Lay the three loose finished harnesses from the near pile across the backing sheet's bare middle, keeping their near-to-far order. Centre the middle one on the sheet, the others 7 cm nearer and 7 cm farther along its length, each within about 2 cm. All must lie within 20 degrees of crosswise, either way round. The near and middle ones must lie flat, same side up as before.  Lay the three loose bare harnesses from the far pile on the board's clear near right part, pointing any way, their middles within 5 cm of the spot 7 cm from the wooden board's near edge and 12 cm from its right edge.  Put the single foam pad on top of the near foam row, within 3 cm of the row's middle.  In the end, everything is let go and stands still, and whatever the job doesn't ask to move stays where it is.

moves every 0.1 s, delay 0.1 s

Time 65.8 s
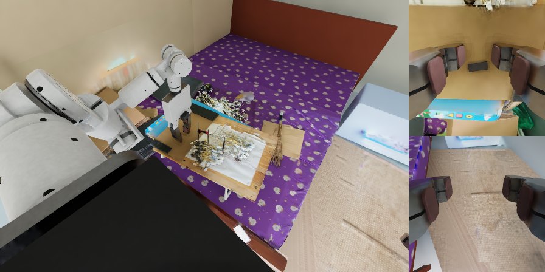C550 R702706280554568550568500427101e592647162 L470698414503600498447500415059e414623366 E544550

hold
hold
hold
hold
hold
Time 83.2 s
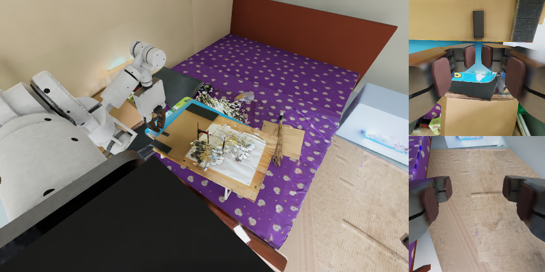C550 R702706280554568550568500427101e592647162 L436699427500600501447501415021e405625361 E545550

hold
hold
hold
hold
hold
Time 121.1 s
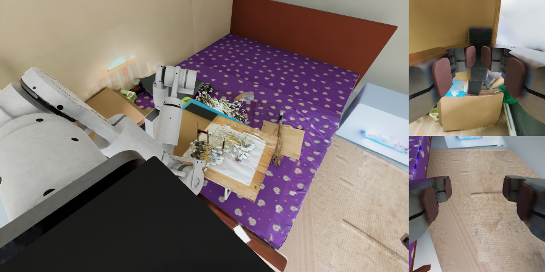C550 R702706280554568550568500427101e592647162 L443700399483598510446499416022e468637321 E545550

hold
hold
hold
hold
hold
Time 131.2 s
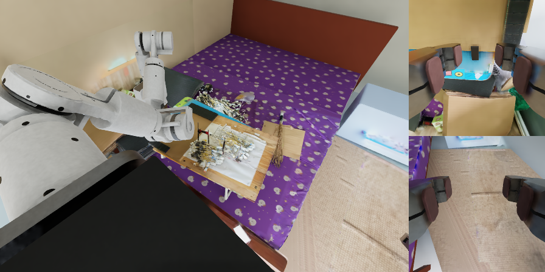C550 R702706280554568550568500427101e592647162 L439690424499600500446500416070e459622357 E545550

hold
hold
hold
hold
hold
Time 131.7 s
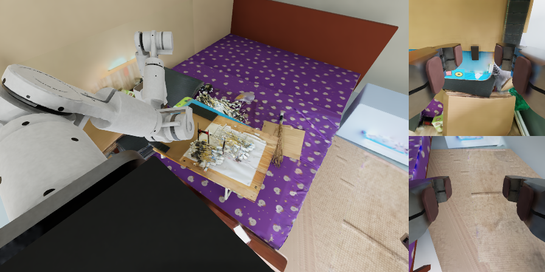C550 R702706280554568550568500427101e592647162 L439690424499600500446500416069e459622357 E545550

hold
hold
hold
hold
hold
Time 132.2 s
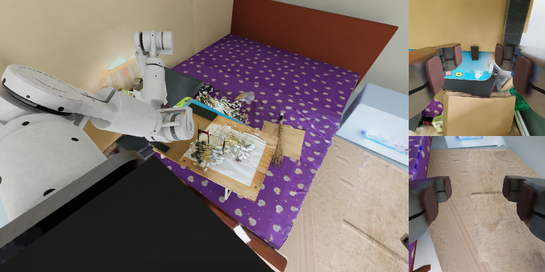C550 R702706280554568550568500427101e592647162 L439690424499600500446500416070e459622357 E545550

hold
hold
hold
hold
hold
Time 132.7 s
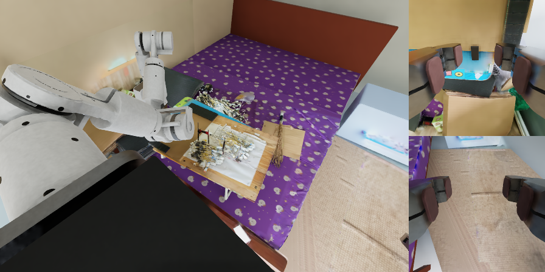C550 R702706280554568550568500427101e592647162 L439690424499600500446500416070e459622357 E545550

hold
hold
hold
hold
hold
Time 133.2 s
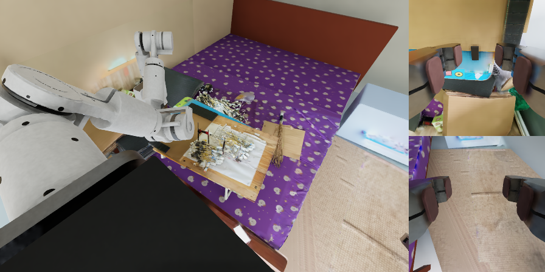C550 R702706280554568550568500427101e592647162 L439690424499600500446500416070e459622357 E545550

hold
hold
hold
hold
hold
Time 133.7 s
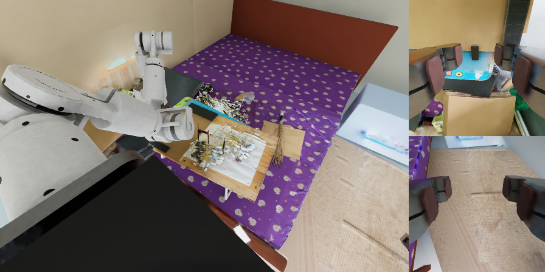C550 R702706280554568550568500427101e592647162 L439690424499600500446500416070e459622357 E545550

hold
hold
hold
hold
hold
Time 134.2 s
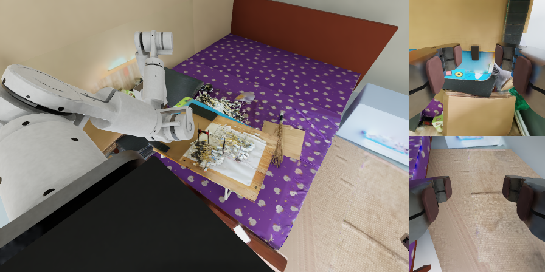C550 R702706280554568550568500427101e592647162 L439690424499600500446500416070e459622357 E545550

hold
hold
hold
hold
L501510502499498499487
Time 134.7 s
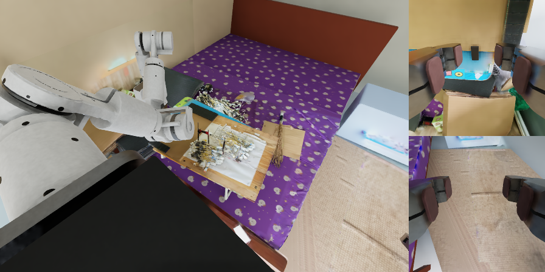C550 R702706280554568550568500427101e592647162 L439690424499600500446500416069e459622357 E545550

L503520503499497497488
L502521503499497497489
L501519502498497498491
L501514501
L500512500
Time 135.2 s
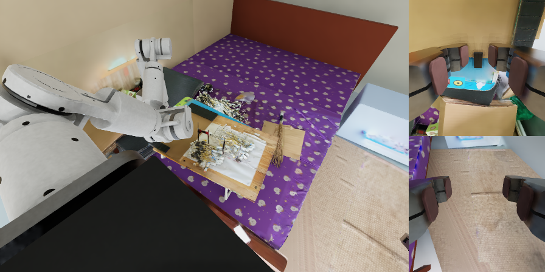C550 R702706280554568550568500427101e592647162 L441699425503600498449500414046e458623357 E545550

L500507500
L500502499
hold
hold
hold
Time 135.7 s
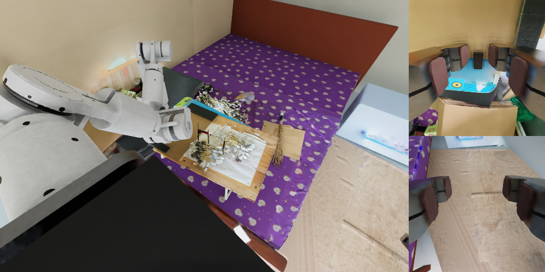C550 R702706280554568550568500427101e592647162 L441701425503600498449500414046e457623356 E545550

hold
hold
hold
hold
hold
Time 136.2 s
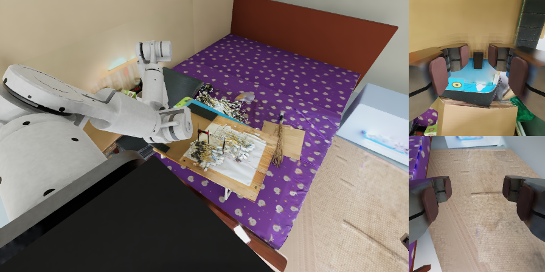C550 R702706280554568550568500427101e592647162 L441701425503600498449500414046e457623356 E545550

hold
hold
hold
hold
hold
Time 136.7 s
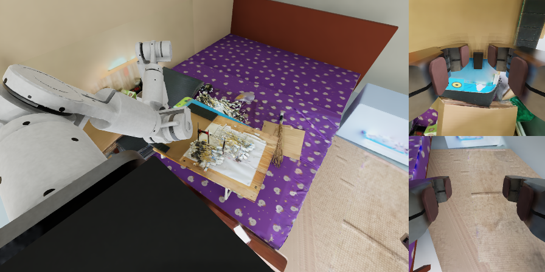C550 R702706280554568550568500427101e592647162 L441701425503600498449500414044e457623356 E545550

hold
hold
hold
hold
hold
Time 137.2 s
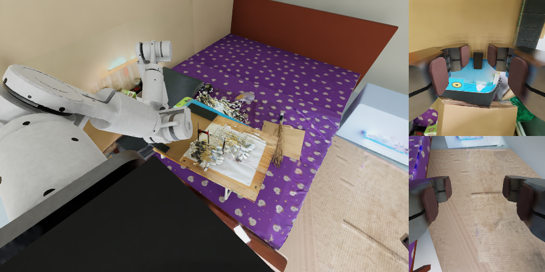C550 R702706280554568550568500427101e592647162 L441701425503600498449500414044e457623356 E545550

hold
hold
hold
hold
hold
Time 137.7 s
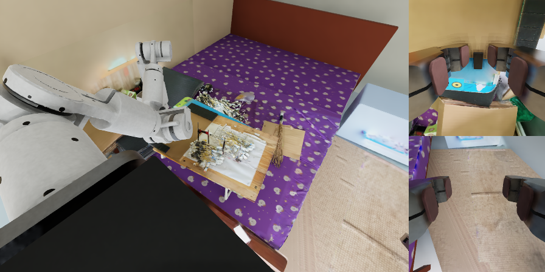C550 R702706280554568550568500427101e592647162 L441701425503600498449500414045e457623356 E545550

hold
hold
hold
hold
hold
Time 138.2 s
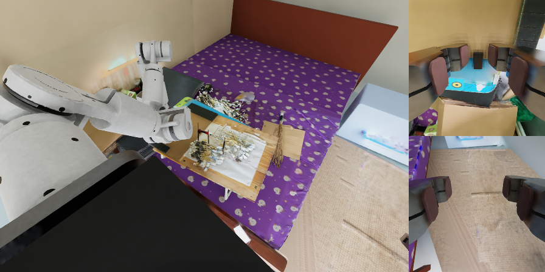C550 R702706280554568550568500427101e592647162 L441701425503600498449500414046e457623356 E545550

hold
hold
hold
hold
hold
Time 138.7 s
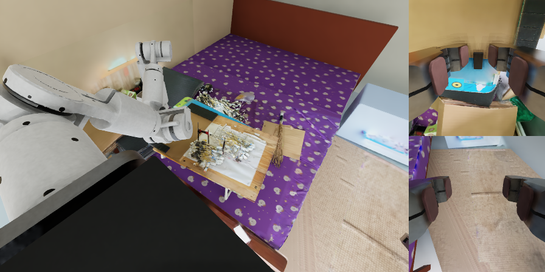C550 R702706280554568550568500427101e592647162 L441701425503600498449500414046e457623356 E545550

hold
hold
hold
hold
hold
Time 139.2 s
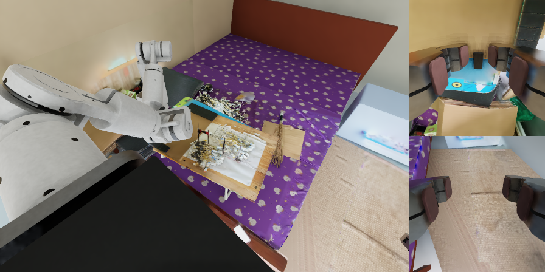C550 R702706280554568550568500427101e592647162 L441701425503600498449500414045e457623356 E545550

hold
hold
hold
hold
hold
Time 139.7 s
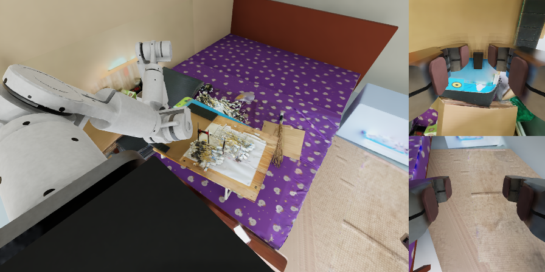C550 R702706280554568550568500427101e592647162 L441701425503600498449500414044e457623356 E545550

hold
hold
hold
hold
hold
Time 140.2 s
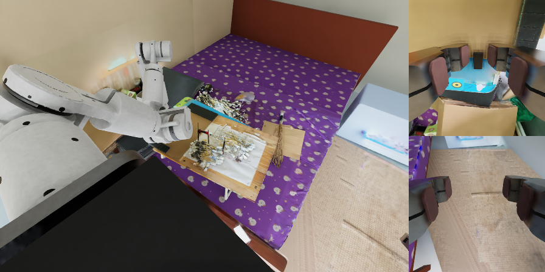C550 R702706280554568550568500427101e592647162 L441701425503600498449500414044e457623356 E545550

hold
hold
hold
hold
hold
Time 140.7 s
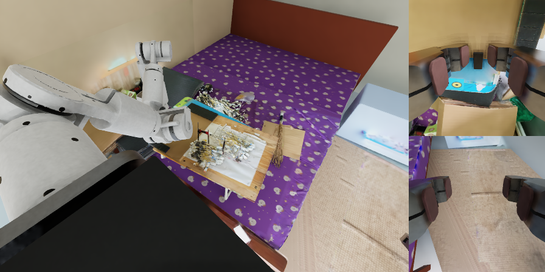C550 R702706280554568550568500427101e592647162 L441701425503600498449500414045e457623356 E545550

hold
hold
hold
hold
L492500505501501501500
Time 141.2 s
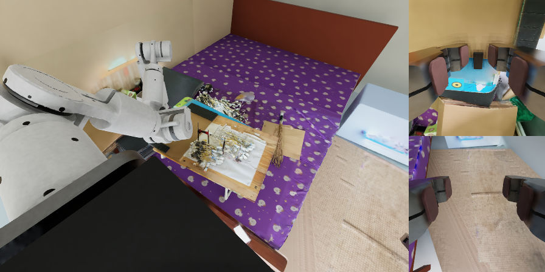C550 R702706280554568550568500427101e592647162 L441701425503600498449500414046e457623356 E545550

L484500510501502502500
L482501510501502503500
L483502509501501503500
L491507505501501501493
L497511501500501500491
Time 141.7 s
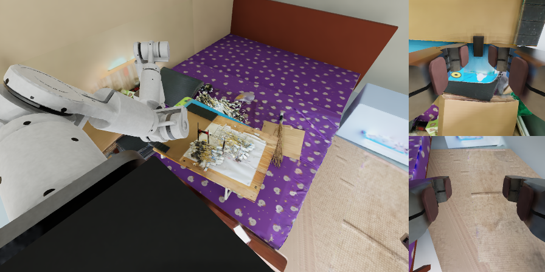C550 R702706280554568550568500427101e592647162 L434703429500600500448500415042e454624358 E545550

L499507499
hold
hold
hold
hold
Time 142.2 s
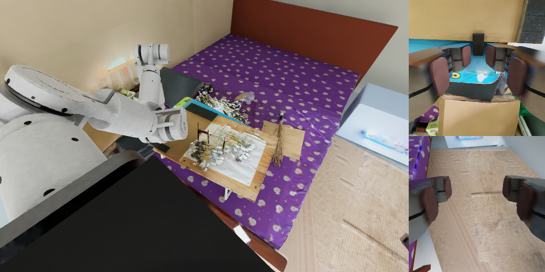C550 R702706280554568550568500427101e592647162 L434705429500600499447499415036e453624357 E545550

hold
hold
hold
hold
hold
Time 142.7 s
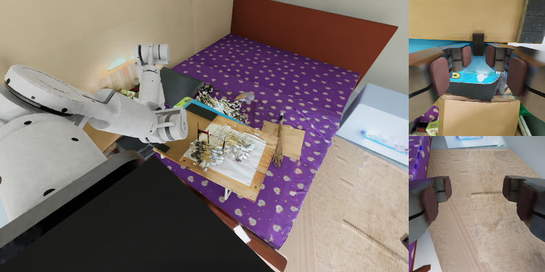C550 R702706280554568550568500427101e592647162 L434705429500600499447499415035e453624357 E545550

hold
hold
hold
hold
hold
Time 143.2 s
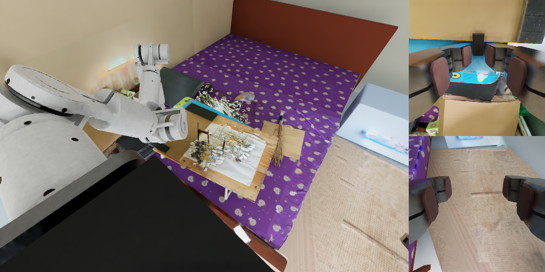C550 R702706280554568550568500427101e592647162 L434705429500600499447499415035e453624357 E545550

hold
hold
hold
hold
hold
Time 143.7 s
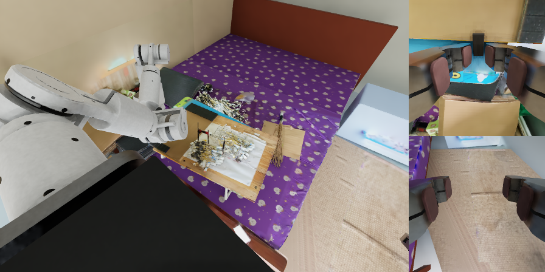C550 R702706280554568550568500427101e592647162 L434705429500600499447499415035e453624357 E545550

hold
hold
hold
hold
hold
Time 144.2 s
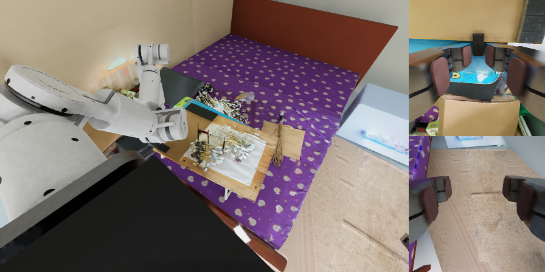C550 R702706280554568550568500427101e592647162 L434705429500600499447499415036e453624357 E545550

hold
hold
hold
hold
hold
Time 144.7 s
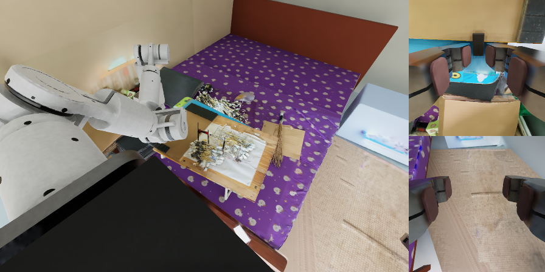C550 R702706280554568550568500427101e592647162 L434705429500600499447499415037e453624357 E545550

hold
hold
hold
hold
hold
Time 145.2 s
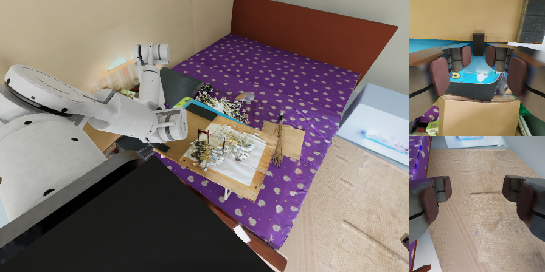C550 R702706280554568550568500427101e592647162 L434705429500600499447499415037e453624357 E545550

hold
hold
hold
hold
hold
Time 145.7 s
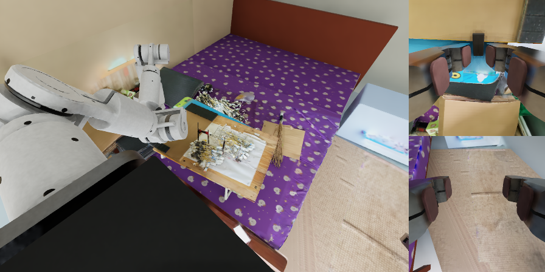C550 R702706280554568550568500427101e592647162 L434705429500600499447499415036e453624357 E545550

hold
hold
hold
hold
hold
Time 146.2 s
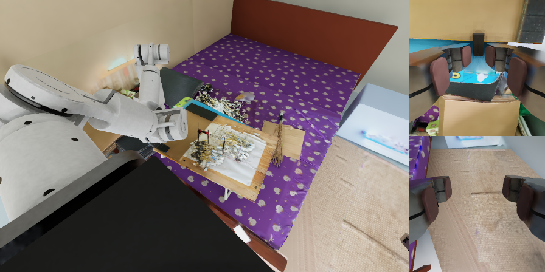C550 R702706280554568550568500427101e592647162 L434705429500600499447499415036e453624357 E545550

hold
hold
hold
hold
hold
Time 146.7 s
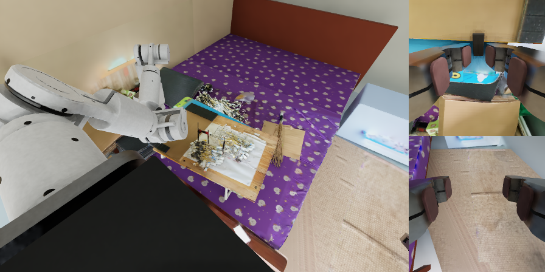C550 R702706280554568550568500427101e592647162 L434705429500600499447499415035e453624357 E545550

hold
hold
hold
hold
hold
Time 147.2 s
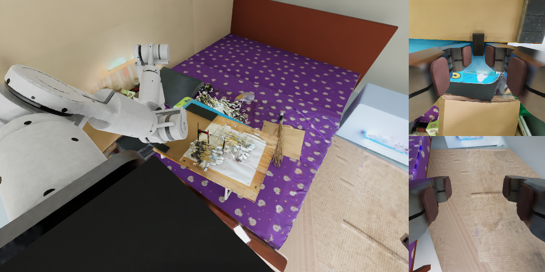C550 R702706280554568550568500427101e592647162 L434705429500600499447499415035e453624357 E545550

hold
hold
hold
hold
hold
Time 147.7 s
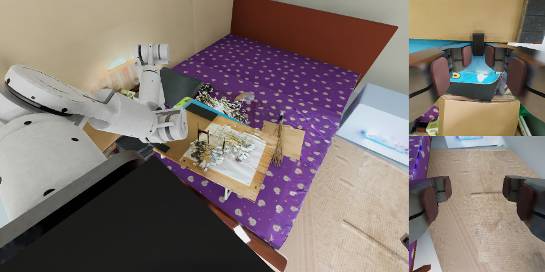C550 R702706280554568550568500427101e592647162 L434705429500600499447499415035e453624357 E545550

hold
hold
hold
hold
hold
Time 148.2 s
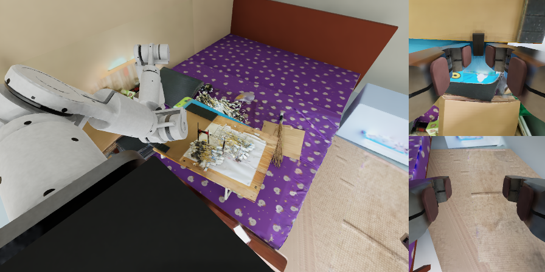C550 R702706280554568550568500427101e592647162 L434705429500600499447499415036e453624357 E545550

L500501499
L501501499
L501501500
L501501499
L501501499
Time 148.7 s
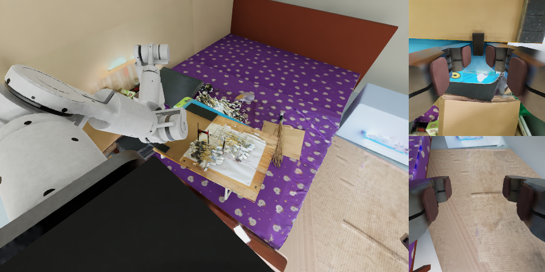C550 R702706280554568550568500427101e592647162 L433705429500600499447499415037e453625357 E545550

L500502500
hold
L500501500
L500501500
L500502500
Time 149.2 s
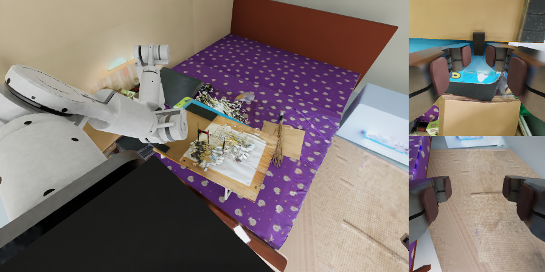C550 R702706280554568550568500427101e592647162 L433705430499600500447499415036e453625357 E545550

hold
L499501499
L500501499
L500502500
hold
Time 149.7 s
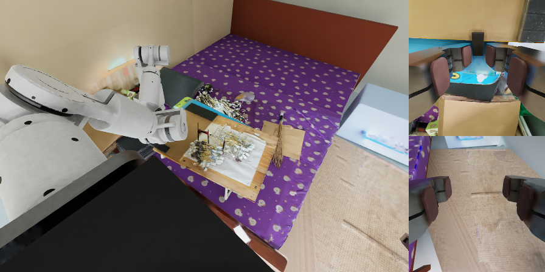C550 R702706280554568550568500427101e592647162 L433706429499600500447499415036e453625357 E545550

hold
hold
L500499499
L500498499
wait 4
L501500500
L502499499
L501499499500500500494
L502500499500500500494
L501501499500500500495
